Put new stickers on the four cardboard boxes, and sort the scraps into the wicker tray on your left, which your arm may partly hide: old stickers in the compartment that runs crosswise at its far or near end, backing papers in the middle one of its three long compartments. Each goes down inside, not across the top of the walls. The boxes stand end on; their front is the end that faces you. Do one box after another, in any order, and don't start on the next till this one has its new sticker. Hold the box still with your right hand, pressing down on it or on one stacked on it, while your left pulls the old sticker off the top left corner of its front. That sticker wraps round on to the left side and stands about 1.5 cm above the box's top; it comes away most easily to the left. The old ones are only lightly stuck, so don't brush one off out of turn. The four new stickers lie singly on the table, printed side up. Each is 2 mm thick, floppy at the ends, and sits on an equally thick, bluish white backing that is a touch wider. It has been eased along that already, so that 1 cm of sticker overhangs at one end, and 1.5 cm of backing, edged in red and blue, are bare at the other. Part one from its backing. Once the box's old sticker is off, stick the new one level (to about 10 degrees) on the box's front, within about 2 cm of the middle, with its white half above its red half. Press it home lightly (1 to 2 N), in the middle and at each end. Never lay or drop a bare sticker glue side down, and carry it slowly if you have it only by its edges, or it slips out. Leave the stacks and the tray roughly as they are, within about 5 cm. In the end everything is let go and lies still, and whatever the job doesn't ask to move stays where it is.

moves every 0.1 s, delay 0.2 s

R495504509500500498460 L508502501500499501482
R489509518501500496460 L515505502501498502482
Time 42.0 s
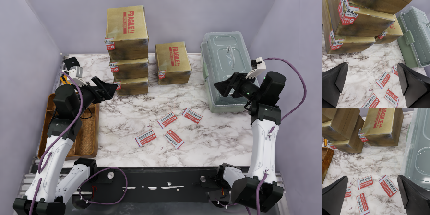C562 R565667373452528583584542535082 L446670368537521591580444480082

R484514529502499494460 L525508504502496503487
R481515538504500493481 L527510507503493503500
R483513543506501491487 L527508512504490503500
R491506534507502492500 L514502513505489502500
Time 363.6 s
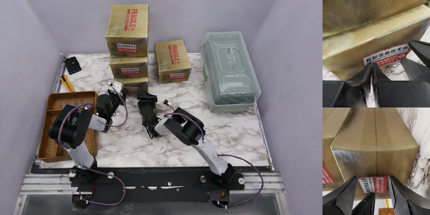C562 R476727398497502600502600498052 L455722397538512592593499462000

L499512502496501501500
L499511501496501501500
L498511501496501501500
L498511501497501501500
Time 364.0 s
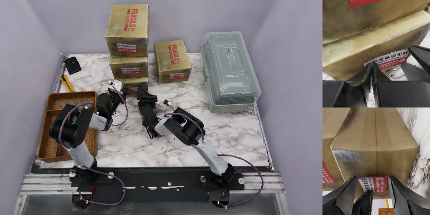C562 R476727398497502600502600498052 L455722398538511592593500462000

L498511501497500501500
L498511501496500501500
L498509501497500501500
L498506501
L498506500
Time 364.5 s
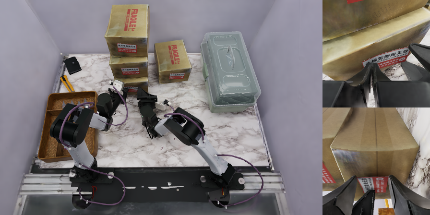C562 R476727398497502600502600498052 L456723398539512591592499461000

L498505500
L498505500
L498503500
L498502500
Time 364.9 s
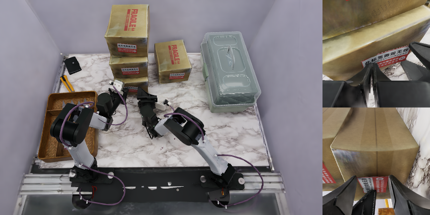C562 R476727398497502600502600498052 L456724398539514591592499461000

L498501500
L498499500
L499497500
L499497501
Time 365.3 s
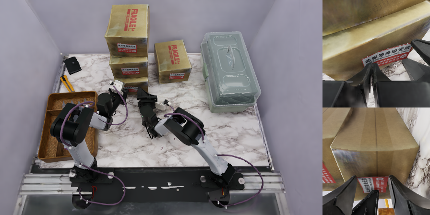C562 R476727398497502600502600498052 L455726398539515591592499461000

L499497500
L499497500
L500497500
L500497501
R500500500500500500518 L500498500
R500500500500500500518 L500499500
R500500500500500500515
hold
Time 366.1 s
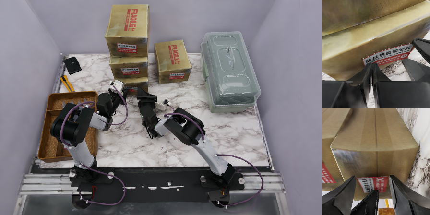C562 R476727398497502600502600498068 L455726398538515591592499461000

R501500492
R502500484
R502501477
R505501472
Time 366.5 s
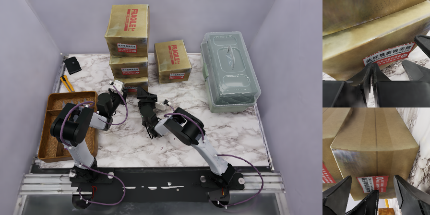C562 R476727398497502600502600498069 L455726398538515591592499461000

R503495477
R501488483
R502487489
R501487494501502501460
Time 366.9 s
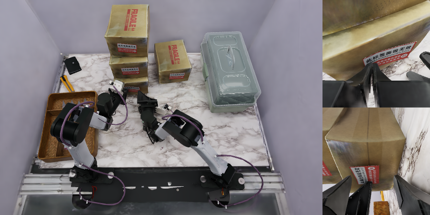C562 R476730392495503600503600497069 L455726398538515591592499461000

R498488497501501501460
R497487501501501501460
R496487504501501501468
R496488503501501501473
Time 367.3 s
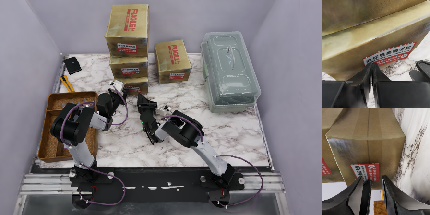C562 R476730392496503600503600497026 L455726398538515591592499462000

R498491505500501500490
R499495505
R499496504
R499496505
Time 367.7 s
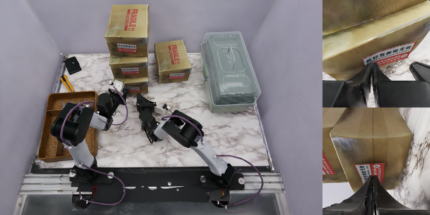C562 R475728393496502600502600498000 L455726398538515591592499462000

R500497506
R500498506
R501499505
R502500503
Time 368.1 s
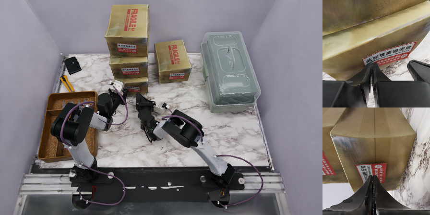C562 R474727394496502600501600498000 L455726398538515591592499462000

R501501501
R501501501
R501501501
hold
